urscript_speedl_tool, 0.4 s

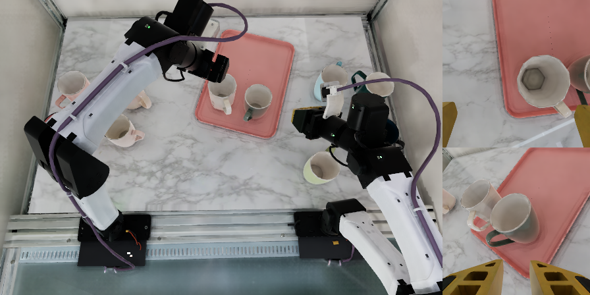R 199 627 305, -52 53 66, 85 40 35, 20. L -47 590 424, 22 86 45, 91 -2 -41, 91. Camera 810, 0 95 32, 100 0 0

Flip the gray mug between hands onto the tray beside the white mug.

speedl(in_tool([-0.140, -0.020, 0.145, -0.29, -0.55, -0.59]), a=5) # right
rq_move(199) # right
speedl(in_tool([-0.005, -0.212, -0.028, 0.20, -0.06, -0.37]), a=5) # left
rq_move(0) # left
